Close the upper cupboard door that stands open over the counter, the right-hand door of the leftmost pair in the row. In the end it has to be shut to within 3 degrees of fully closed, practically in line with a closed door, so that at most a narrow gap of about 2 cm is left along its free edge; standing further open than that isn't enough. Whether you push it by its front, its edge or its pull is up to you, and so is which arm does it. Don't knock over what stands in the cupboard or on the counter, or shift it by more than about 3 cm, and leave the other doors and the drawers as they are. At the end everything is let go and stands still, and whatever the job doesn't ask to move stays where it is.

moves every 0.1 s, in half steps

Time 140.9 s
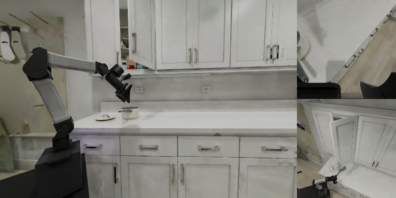C503 R465516412557568546561501421074

R507468503511494494460
R515436506522486488460
R523394512537476478460
R524370514546468473462
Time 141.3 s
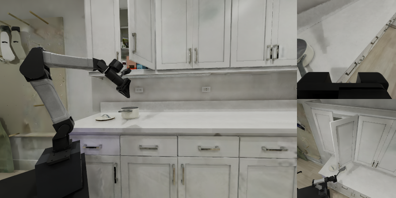C503 R469504413561556556564506424008

R520364519548462472484
R514368523549456475500
R511372526549454475500
R508374527549452477500
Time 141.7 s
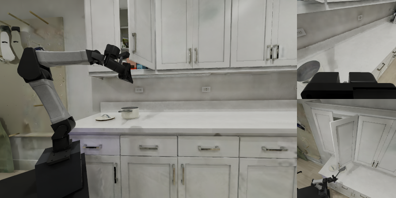C503 R476477414560522577577510437000

R507382529547452480500
R511392531547452487500
R513402527544452492500
R513406525545452497500
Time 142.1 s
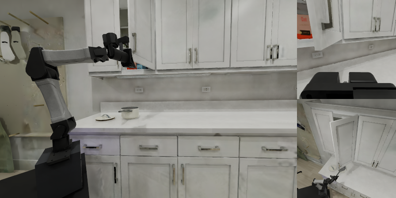C503 R480450417543484589590502457000

R515408521544452499500
R520412519542452504500
R526428515536456513500
R534438512534460518500
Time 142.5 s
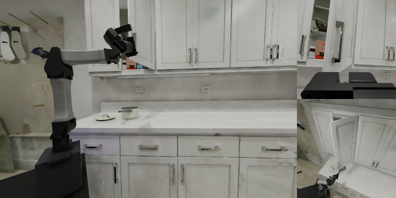C503 R481428419516456588597491478000

R535458510526466521500
R534468506521474522500
R532488502512484522500
R528502501508492518500
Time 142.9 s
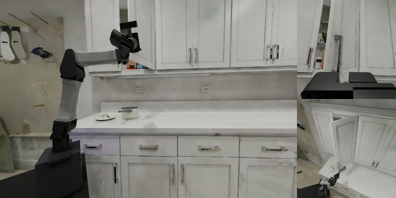C503 R483420420506447585599496490000

R526512500503496514500
R526516500502498512500
R530520500500500511500
R532522500500500511500
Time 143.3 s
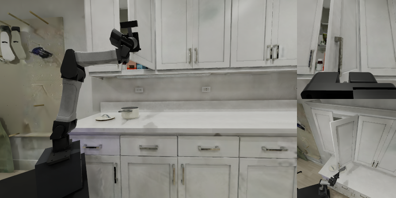C503 R483420420506447584600498491000

R529520499499502508500
R520512499
R507504499
hold
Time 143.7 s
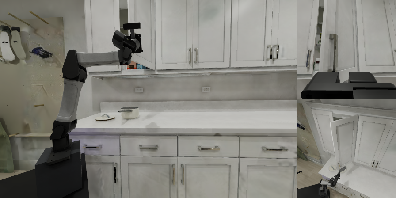C503 R486422420508447584600501491000

hold
R485512522502500501500
R468524541504502500500
R445530560
R419522570505502493500
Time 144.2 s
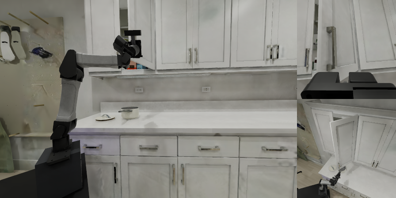C503 R484428427511447584599507491000

R409500558507506488500
R413490544508508486500
R418486536508508486500
R425492534506508490500
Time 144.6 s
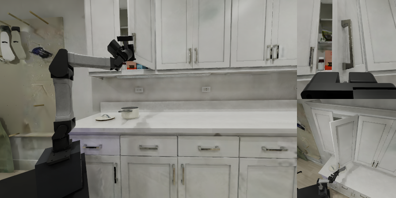C503 R472428435511445582599505489000

R415496549508506492500
R399496560508504490500
R390496573508504490500
R388496582508506490500
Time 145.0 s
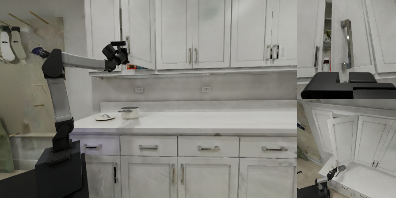C503 R457428447511442581599505490000

R397496587508510490500
R404498590508512490500
R415498595508512490500
R429502603508514492500
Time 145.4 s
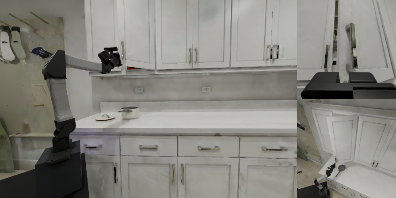C503 R439427463509438578599502490000

R449504618509516495500
R453504624508514497500
R461506627506512496500
R466506624505512498500
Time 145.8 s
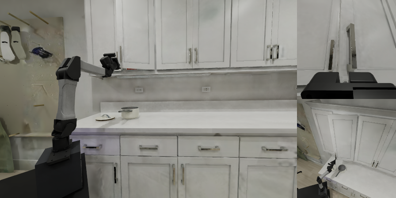C503 R430427484510434575599500487000

R477508614505512498500
R483508603505512498500
R490506587503510497500
R490500572503508497500
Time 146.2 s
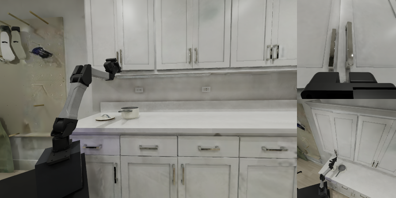C503 R428429502513433573599500483000

R489494552503506497500
R486492540505504498500
R485492522
R484496513
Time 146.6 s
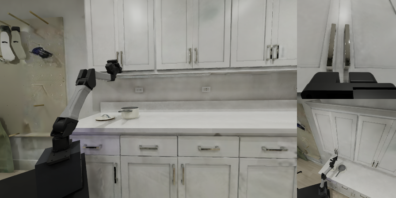C503 R428429507514432572598500481000

R486500507
R484500507
R484502508
R484502508
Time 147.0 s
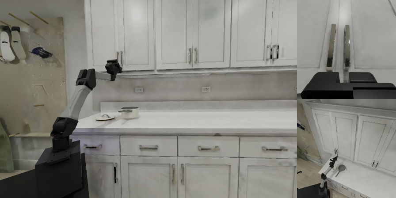C503 R428428507514431571598500480000

R486504507
R491504505
hold
hold
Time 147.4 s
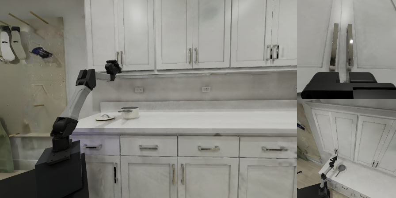C503 R426429508514431571598500481000

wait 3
R497506481500498500522
R492514462500498500522
R487526432497498501540
R480516401500500500540
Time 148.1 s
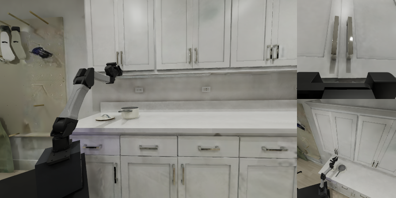C503 R426437506514435574598500481044

R477494378507500499540
R475484371510500498518
R479488394507498499500
R485500420
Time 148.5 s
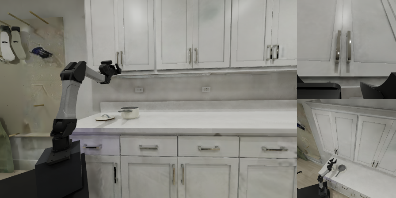C503 R423436489514431572598500481073

R491506453
R496506472
R498500478
R497496477
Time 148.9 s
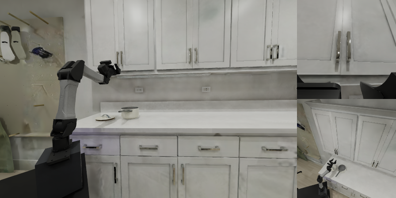C503 R422438488514432572598500481073

R497496477
R497494477
R498490480
R499488482
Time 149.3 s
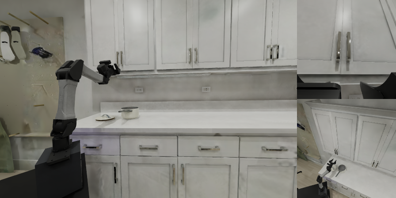C503 R422437485514432572598500481073

R498492490
hold
R500506504
R500506504
R500506504
R498506504
R498504504
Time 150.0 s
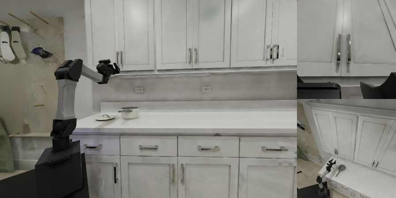C503 R421437484513431571598500481073

R501504503
hold
hold
hold
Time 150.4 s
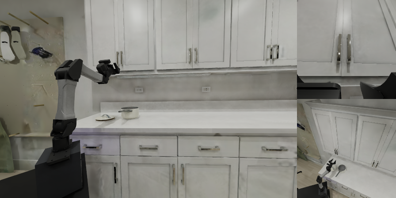C503 R421437484513431571598500482073

hold
hold
hold
hold
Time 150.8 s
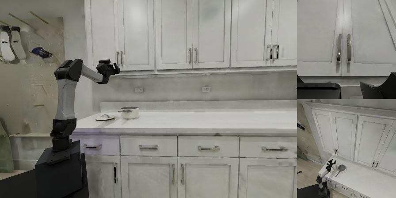C503 R421437484513431571598500482073

hold
hold
hold
hold
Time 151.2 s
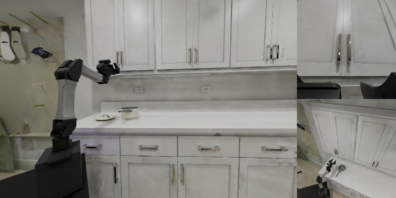C503 R421437484513431571598500482073

done
